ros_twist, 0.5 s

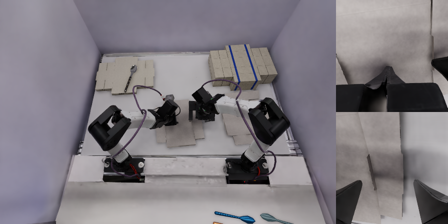R 249 -81 29, 31 17 -94, 2 -99 -17, 85. L 244 46 21, 52 -34 -79, -5 -93 36, 0. Camera -195 47 964, 46 4 -88, 1 -100 -4

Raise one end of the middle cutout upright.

right_twist: {linear: {x: 0.000, y: 0.000, z: -0.001}, angular: {x: 0.00, y: 0.00, z: 0.00}}
right_gripper: {position: 0.086}
left_twist: {linear: {x: 0.001, y: 0.001, z: 0.000}, angular: {x: 0.00, y: 0.00, z: 0.00}}
left_gripper: {position: 0.000}
